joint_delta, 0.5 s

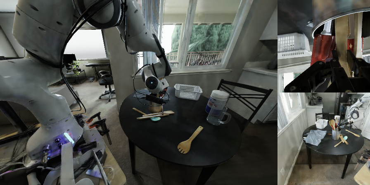R joints -39 39 29 -113 114 157 -148, 680 -75 208, 74 37 -57, -38 92 10, 22. Camera 72 -497 579, 59 67 -46, 74 -67 -3

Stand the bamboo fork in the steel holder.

R515496490494497500501518
